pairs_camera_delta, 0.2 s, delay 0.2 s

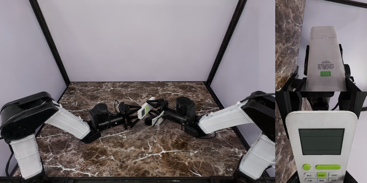R 57 77 691, -81 -25 53, -6 -87 -49, 55. L 9 101 655, 92 -24 29, -7 -86 -50, 54. Camera 678, 0 -76 -65

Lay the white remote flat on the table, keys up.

R: grip=-13 | L: position x=-17 y=+1 z=-8 rotation rx=-0.2 ry=+0.2 rz=-0.1 grip=+34
